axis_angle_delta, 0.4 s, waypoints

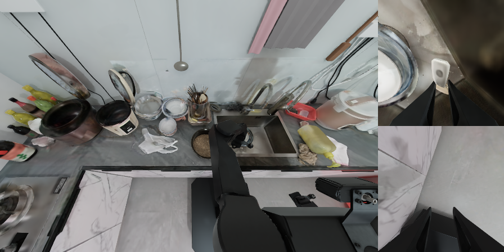R 133 -552 -321, 12 -34 -93, -94 -34 0, 43. L 501 -47 -78, -19 0 -98, -82 54 16, 24. Base. Camera 216 315 756, 50 1 -87, 0 -100 -1

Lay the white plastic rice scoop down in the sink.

right position: 0.0 0.0 0.0; rotation: 0.56 0.75 0.35 0.1; gripper: 4.4
left position: -0.2 0.3 -1.6; rotation: 0.24 -0.94 0.23 2.0; gripper: 1.4
base: 0.0 0.0 0.0
